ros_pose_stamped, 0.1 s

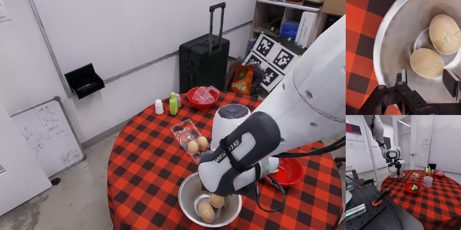R 530 116 67, 1 -1 -100, 81 59 0, 56. Camera 302 505 750, 58 -51 -63, -69 -72 -4
pose: {position: {x: 0.5299, y: 0.1156, z: 0.0666}, orientation: {x: 0.454, y: 0.891, z: -0.001, w: 0.006}}
gripper: {position: 0.0560}

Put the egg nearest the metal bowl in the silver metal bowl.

pose: {position: {x: 0.5242, y: 0.1083, z: 0.1154}, orientation: {x: 0.465, y: 0.885, z: -0.004, w: 0.000}}
gripper: {position: 0.0559}
